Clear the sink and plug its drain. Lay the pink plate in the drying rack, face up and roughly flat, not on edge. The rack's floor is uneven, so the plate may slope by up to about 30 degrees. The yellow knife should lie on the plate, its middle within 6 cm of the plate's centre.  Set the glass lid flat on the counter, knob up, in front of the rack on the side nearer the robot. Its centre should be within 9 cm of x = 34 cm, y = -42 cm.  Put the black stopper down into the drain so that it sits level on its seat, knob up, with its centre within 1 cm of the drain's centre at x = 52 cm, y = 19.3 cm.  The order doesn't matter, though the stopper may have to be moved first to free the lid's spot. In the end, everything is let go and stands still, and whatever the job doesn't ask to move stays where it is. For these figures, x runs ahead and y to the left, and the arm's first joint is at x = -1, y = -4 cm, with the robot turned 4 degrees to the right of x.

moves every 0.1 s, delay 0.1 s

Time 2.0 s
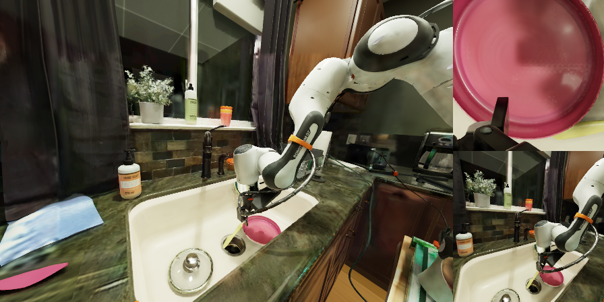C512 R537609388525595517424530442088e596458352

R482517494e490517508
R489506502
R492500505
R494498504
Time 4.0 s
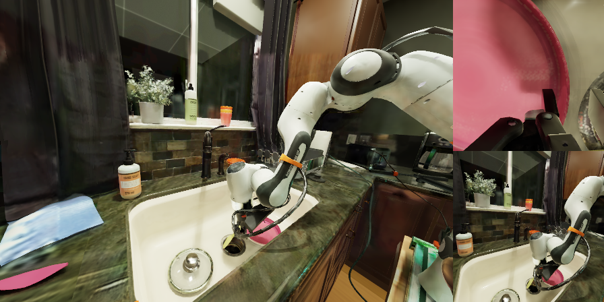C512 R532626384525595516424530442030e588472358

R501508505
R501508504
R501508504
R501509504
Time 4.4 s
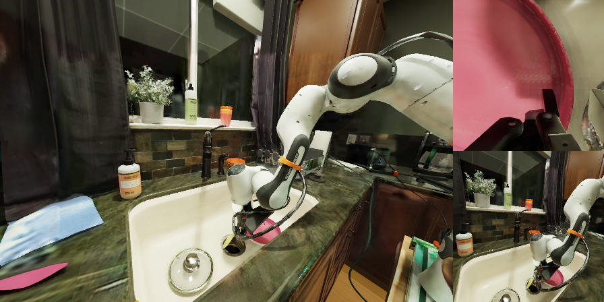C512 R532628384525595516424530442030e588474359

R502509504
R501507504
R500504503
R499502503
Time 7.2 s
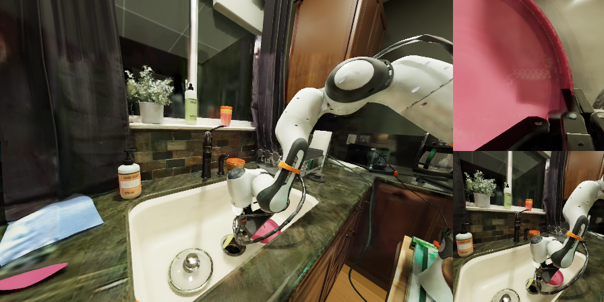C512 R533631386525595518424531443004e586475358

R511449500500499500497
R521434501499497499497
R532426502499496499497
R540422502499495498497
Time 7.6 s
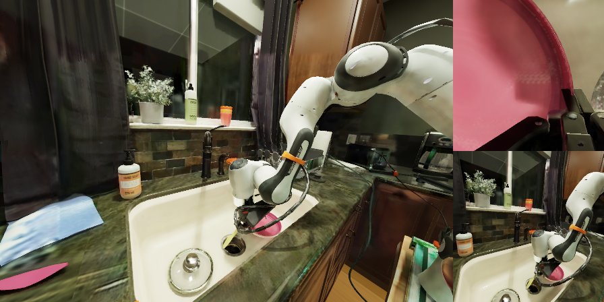C512 R533620387523595519424530442003e591466356

R544422501499495498497
R546423500499494497497
R545424499499494497497
R544425500499494497497
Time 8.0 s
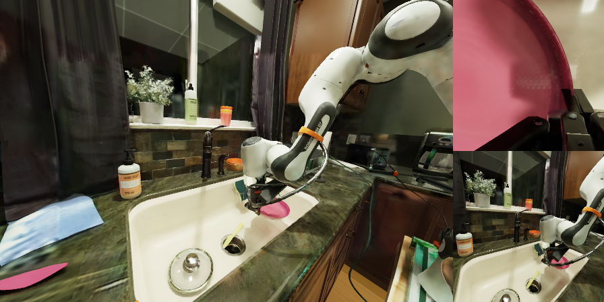C512 R542599389522596519426529439003e604450349

R543425500499494497497
R543425501500494498497
R542425501500494498497
R542425501500493498497
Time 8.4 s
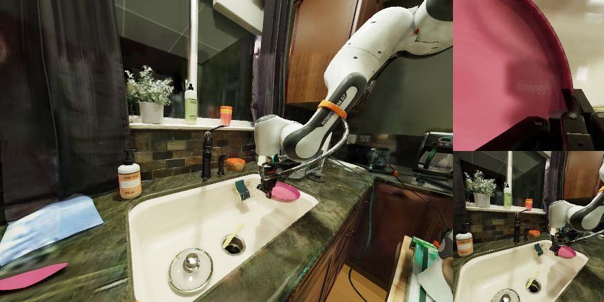C512 R553579391521596519428529436003e617437335

R541425501500493498497
R540426502501493498497
R540426502501493498498
R540427502501494498497
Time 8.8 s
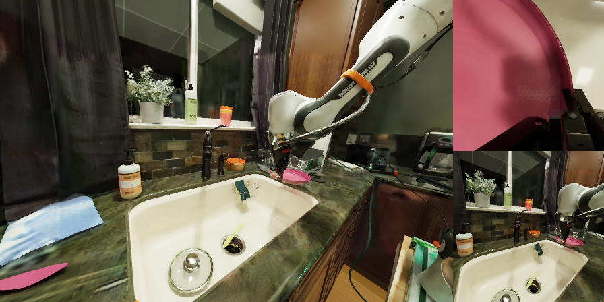C512 R563558392520596520432529433003e628430317

R537432502500494498497
R533437501500494499498
R522457499499495499497
R512475496499496499497
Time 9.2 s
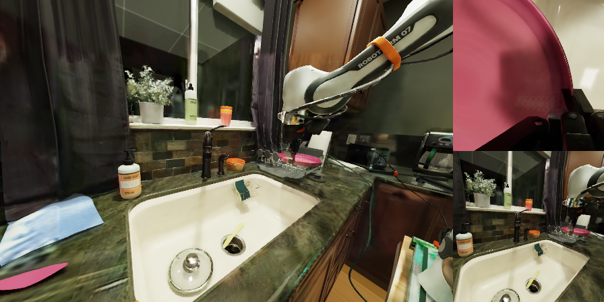C512 R573539395520595522434530431003e637429301

R504490495498497499497
R500497495498497499497
R498499496497497499497
R498498497498498499497
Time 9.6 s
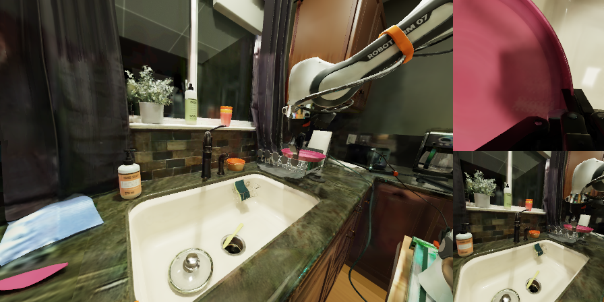C512 R576535394520595523435531430003e640429297

R498497498
R498497500
R498496501
R498496502
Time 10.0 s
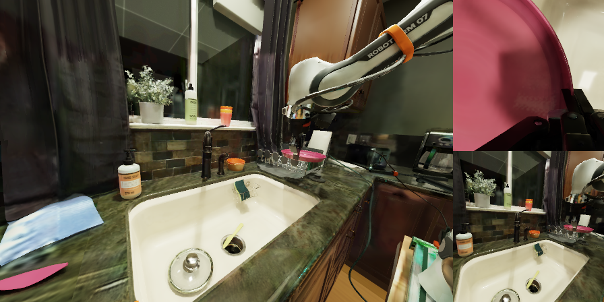C512 R576536393520595522436530429003e640429297

R498497502
R499499501
hold
hold
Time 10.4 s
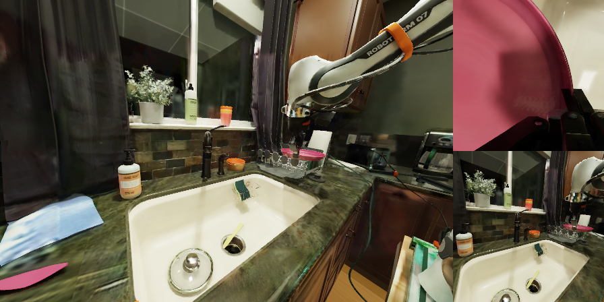C512 R576535393520595522437530429003e640429297

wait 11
R499500503500499500497e499500502
R500499511499497501498e498499507
R501499522498494502497e496498513
R504498537497490503497e494498521
R508499552496487504498e492498530
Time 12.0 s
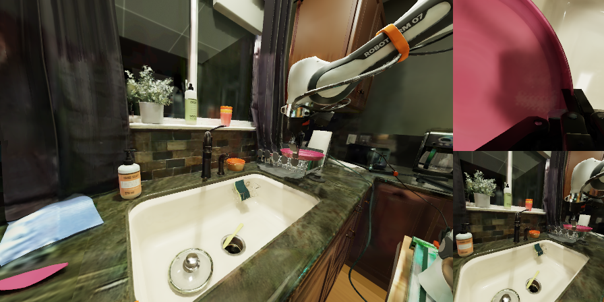C512 R576534396520596521439529426003e639429299

R513500565496485505498e490498537
R519502575497484505497e490499543
R527503581499482504497e490500546
R534504584500482503497e491502548
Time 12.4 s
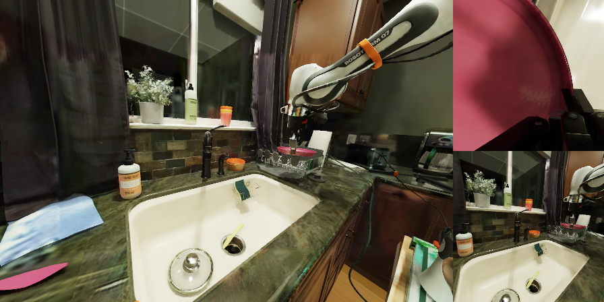C512 R580533410514597520447524419003e638429305

R541505584501481502497e493504547
R547506582502482501497e494505546
R550506577504483499498e495506543
R550507569504485498498e496507539
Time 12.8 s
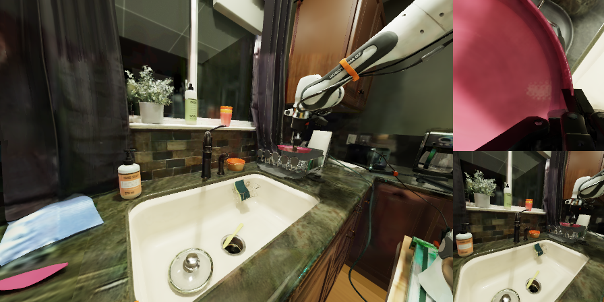C512 R595534436508597522463523410003e636429319

R546506558504486497497e497507533
R537505546504489498497e498506527
R524503533503492498497e499505519
R511501520503494499497e499503511
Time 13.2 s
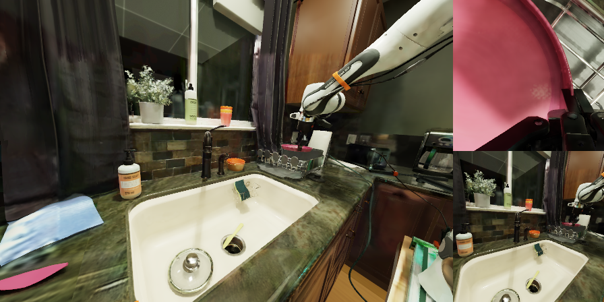C512 R610536452508596525475527407003e636431328

R502499512502496500498
R499498508502497501498
R499498506
R499499505
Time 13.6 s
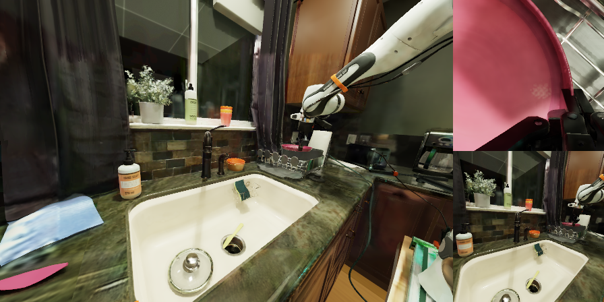C512 R612537455508596526478527406003e636432330

R500499505
R500500504
R501500503
hold
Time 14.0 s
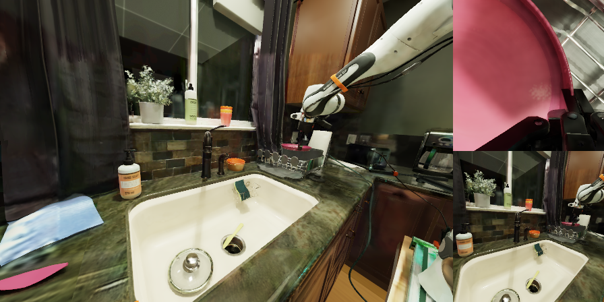C512 R612536456507596527479528406003e636432330

hold
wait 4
R498506499
R498511499
R498517499
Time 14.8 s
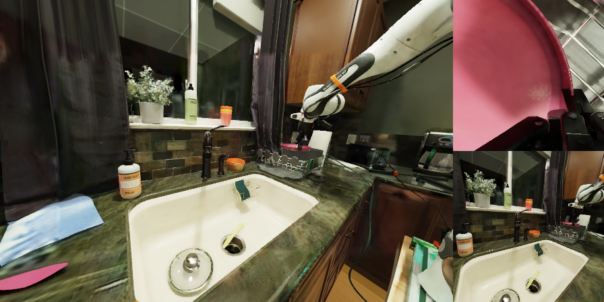C512 R612537456506596528479528406003e635432331

R499520499500501499497
R500521498
R500521497
R500520497
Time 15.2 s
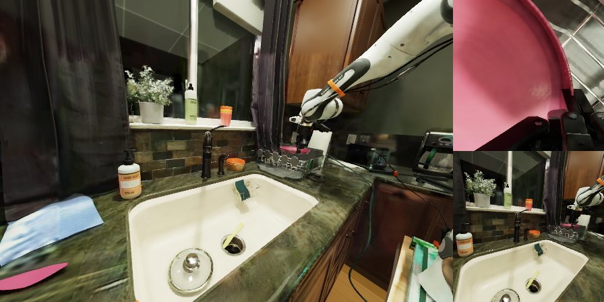C512 R611542457506596527480528406003e635433334

R501519497
R501519497
R502518497
R503513497
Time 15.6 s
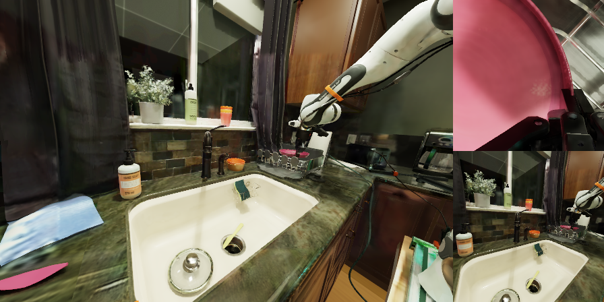C512 R611547457506596527480528406003e634434336

R503511497
R503510497
R503510497
R503509497
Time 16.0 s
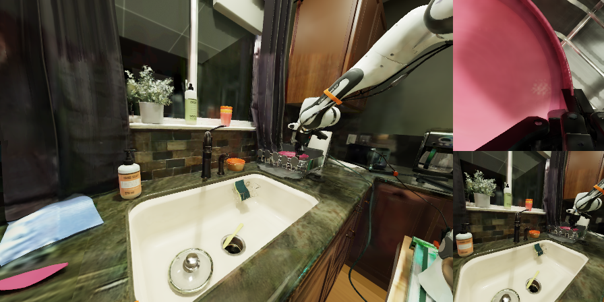C512 R611551457506596527480528406003e633434338

R503509497
R503510497
R503508497
R503505497
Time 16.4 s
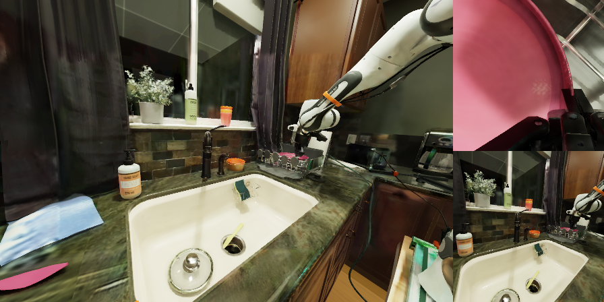C512 R611553457506596527479528406003e633435339

R503503497
R503501497
R503500497
R503500496
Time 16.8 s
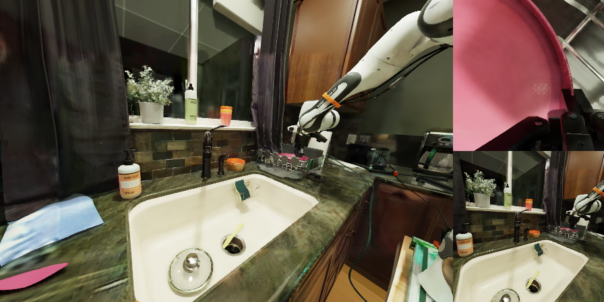C512 R611554457506596527479528406003e633435340

R503500496
R502500496
R502499497
R501499497
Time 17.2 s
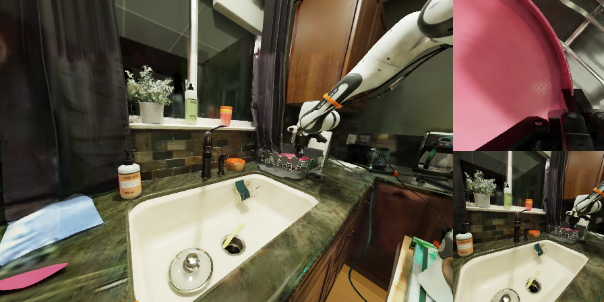C512 R611555457507596528479529407003e633435340

R501499497
R501499497
R501499498
hold
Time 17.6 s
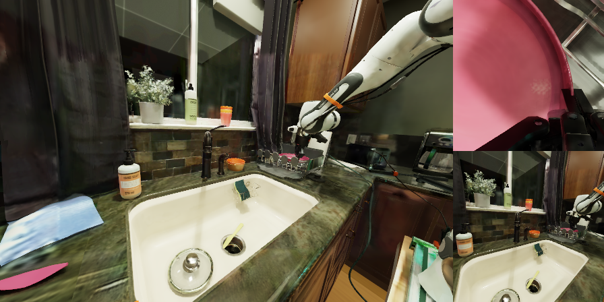C512 R611555456507596528479529407003e633435339

hold
hold
hold
hold
R500499501500500500517
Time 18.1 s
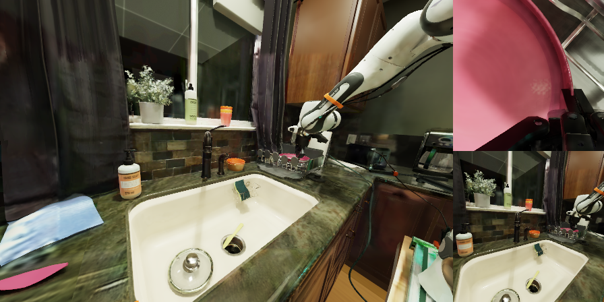C512 R611555456507596528478529407003e633435339

R499499501500500500517
R499499501500500500515
R499500500500500499506
hold
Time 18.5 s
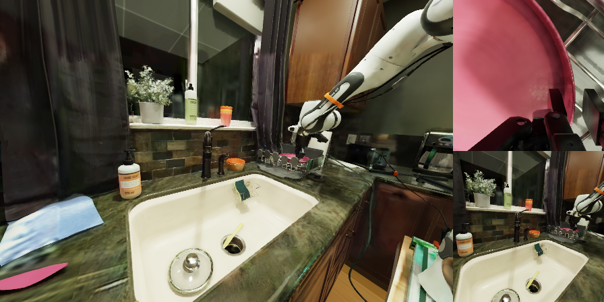C512 R612554456507596528478529407021e633435339

hold
hold
hold
hold
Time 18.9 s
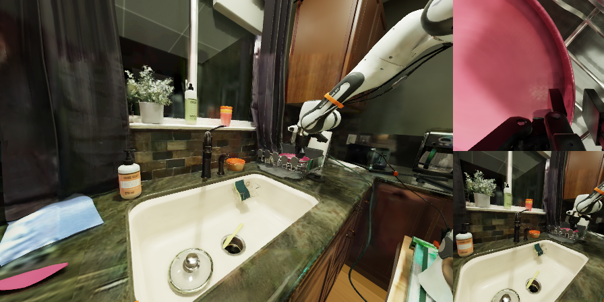C512 R611554456508596528479529407021e633435339

hold
hold
R498485495
R496469491499499500500
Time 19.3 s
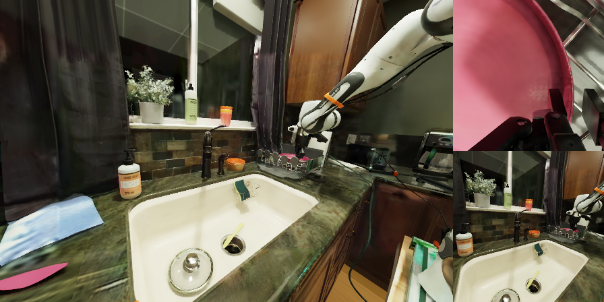C512 R611554456508596528479529407021e633435339

R482455480499493499500
R469446470498487498500
R456445462497481498500
R450448457496478497500
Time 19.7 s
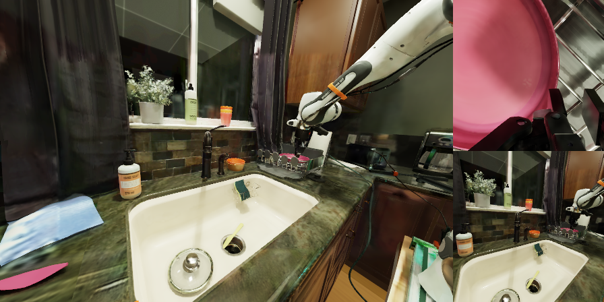C512 R608546452509596527482528406021e634432333

R449452455495477497500
R449455454495476497500
R449456456495476498508
R448456458495476498508
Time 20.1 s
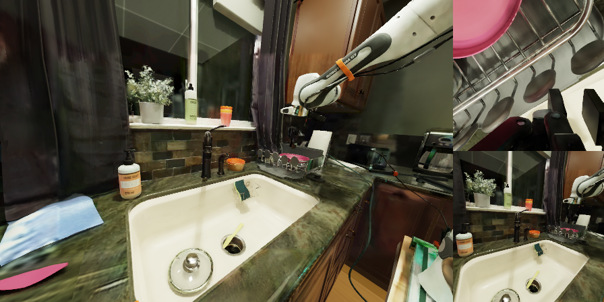C512 R591529438508597525507524403022e636429320

R448455459495476498510
R447455460495475497500
R450458463495477498516
R452461466495478498512
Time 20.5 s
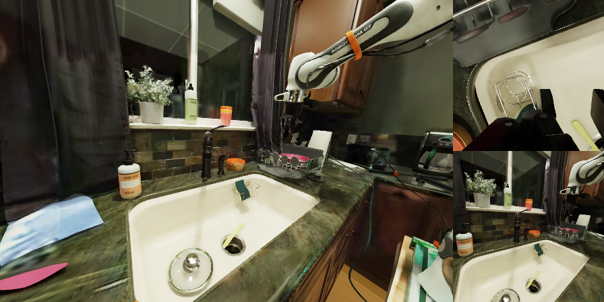C512 R576516425507597523529520406033e637429313

R467474478496485499511
R480486489496490500500
R489495497497494501500
R493500501497496502500
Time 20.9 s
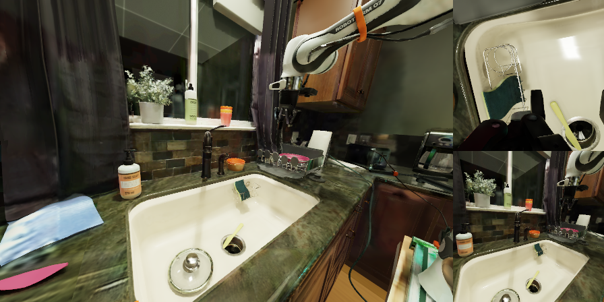C512 R568508418507597522541517411045e638429310

R493500501497497502500
R493500501497497502500
R494500503498498502500
R496500504
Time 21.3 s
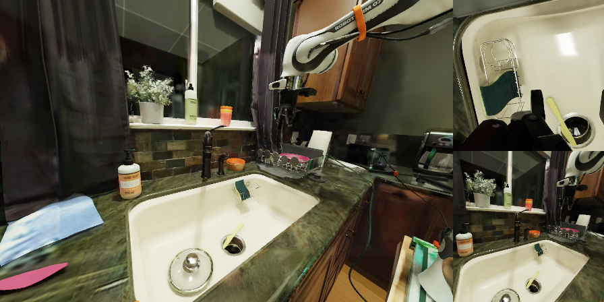C512 R567508418505598520543516411045e638429311

R498500503
R499500502
hold
hold
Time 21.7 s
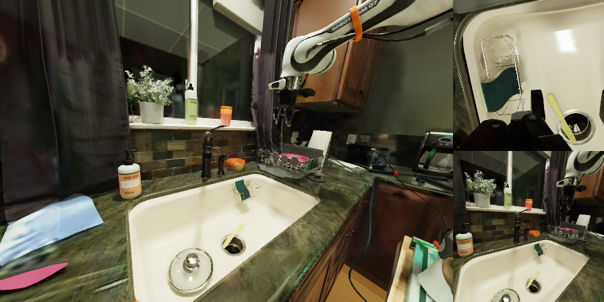C512 R566508419504598519544515411045e637429312

hold
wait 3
R498504501500499499500e499500502
R489517505501498498500e492501511
R476537510501495496500e482503525
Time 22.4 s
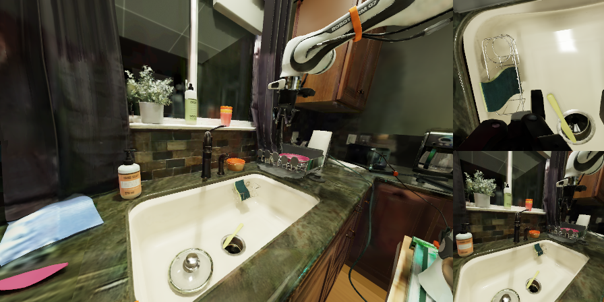C512 R566508419504598519544515412045e636429313

R460561516501492495500e470507542
R445586519502489494500e457514557
R432609515501487493500e445523567
R446584511501491494500e455520553
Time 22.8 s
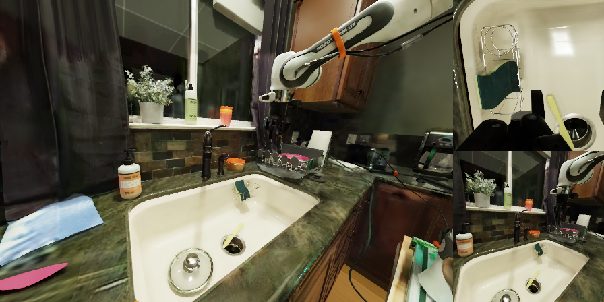C512 R556524421507598519552513416045e629431321

R441595503501489495500e449529554
R436605493501487496500e444537552
R430625478500483497500e436548552
R446598479500487498500e449540539
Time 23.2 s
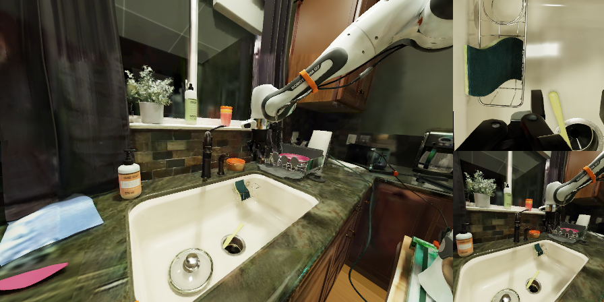C512 R542550420509598519562509422045e617437335

R448605469499487498500e447548536
R453606462499486499500e448552531
R455611451498485500500e448558527
R461609443497486500500e450559522
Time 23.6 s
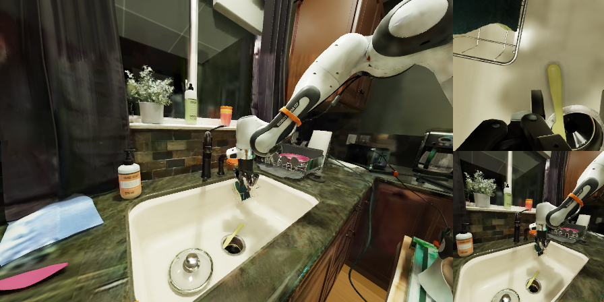C512 R526587408509598516574504433045e600452348

R470593448497488501500e458553515
R479565464498491501500e470539509
R486535483500495501500e482523503
R491512497502497501500
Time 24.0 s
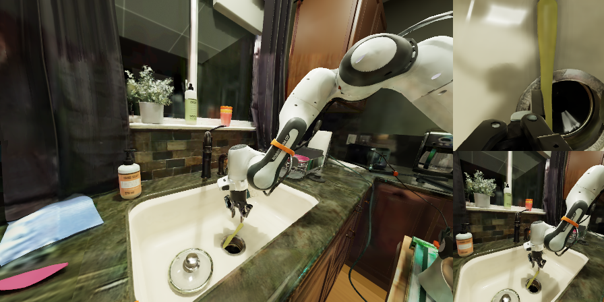C512 R519614392508599510581500442045e589465354

R493501502503498501500
R495498501503498501500
R497499499503498500500
R499500498503498500500
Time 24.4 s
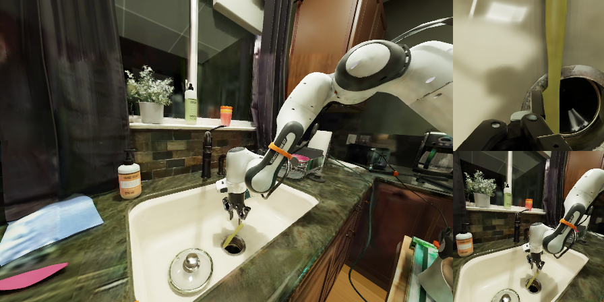C512 R517616392507599510581500442045e588468354

R499501497503498500500
R500501498
R502501498
R503501499
